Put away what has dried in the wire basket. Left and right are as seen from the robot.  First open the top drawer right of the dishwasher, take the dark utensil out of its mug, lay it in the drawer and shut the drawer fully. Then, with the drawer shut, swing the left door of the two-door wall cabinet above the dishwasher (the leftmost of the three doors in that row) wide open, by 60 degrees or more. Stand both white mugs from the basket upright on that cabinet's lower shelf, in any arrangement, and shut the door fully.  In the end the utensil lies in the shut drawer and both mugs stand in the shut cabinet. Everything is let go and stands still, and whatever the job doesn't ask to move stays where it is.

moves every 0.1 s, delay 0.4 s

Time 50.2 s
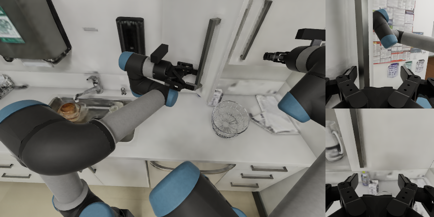C548 R616575386512544589599500487077 L539581356593500463463499407079

L540499535500481500500
L539499537500481500500
L536499540500481500500
L534499542500482500500
L531499545500481500500
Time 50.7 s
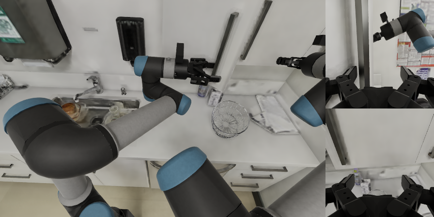C548 R627577383515544589599500483085 L560581372600500496496499400079

L529499546500481500500
L525500547500481500500
L522500547500482500500
L517500543500484500500
L515500539500485500500
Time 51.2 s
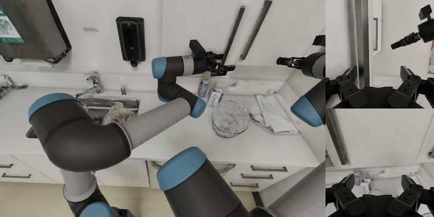C548 R627578383515544589599501483085 L573581389597500523523499403079

L511500531500488500500
L509500525500490500500
L506500516500494500500
L505500510500497500500
L504500504
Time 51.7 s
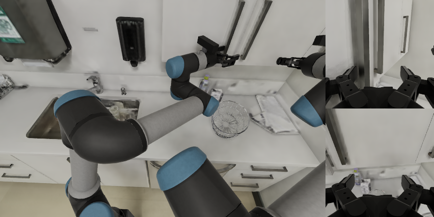C548 R627578383515544589599501483085 L581581411587500550550499413079

L503500501
L498500497
L494500494
L486499488
L480499484
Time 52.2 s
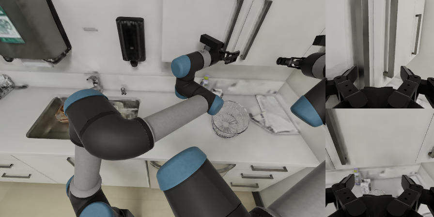C548 R627578383515544589599501483085 L582581416584500555555499416079

L470498476
L464498471
L460497467
L459498467
L468498474
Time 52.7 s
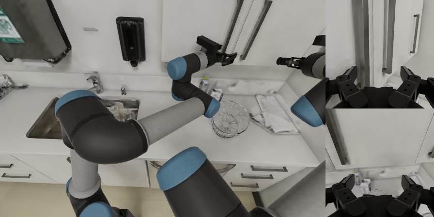C548 R627578383515544589599501483085 L576582410584500555555499416079

L477498481
L489498491
L495498496
L499498499
L499498499
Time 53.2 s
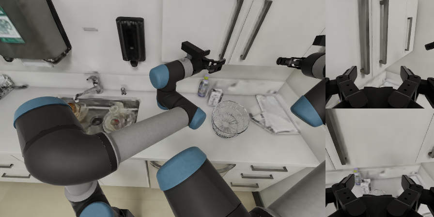C548 R627578383515544589599501483085 L561582398584500555555499416079

hold
hold
hold
hold
hold
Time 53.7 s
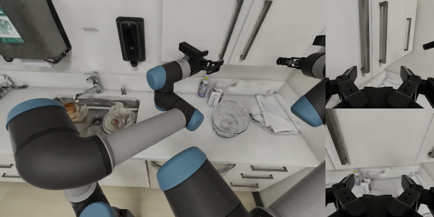C548 R627578383515544589599501483085 L559581397584500555555499416079

hold
hold
hold
hold
hold
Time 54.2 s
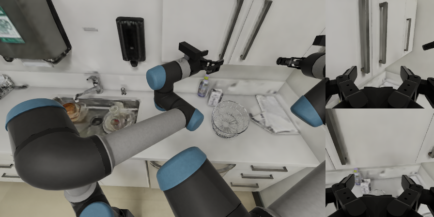C548 R627578383515544589599501483085 L559581397584500555555499416079

hold
hold
hold
hold
hold
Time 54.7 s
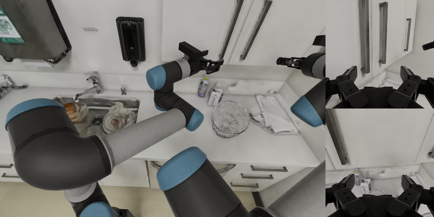C548 R627578383515544589599501483085 L559581397584500554554499416079

done
